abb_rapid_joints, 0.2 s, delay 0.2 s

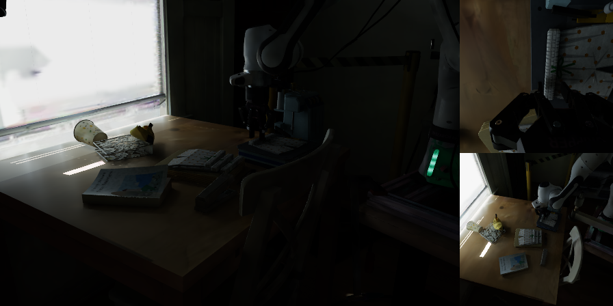R joints 35 23 -7 -125 2 147 -74, 497 260 78, 0 -1 -100, -98 -19 0, 38. Camera -438 1104 449, 75 -58 -33, -62 -79 0
MoveAbsJ [34.8,22.8,-7.0,-124.5,2.1,147.1,-73.9], vmax, fine, tool0;
g_MoveTo 38.1;

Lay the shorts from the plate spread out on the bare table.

MoveAbsJ [34.4,24.2,-6.7,-124.2,3.2,148.3,-73.3], vmax, fine, tool0;
g_MoveTo 38.2;
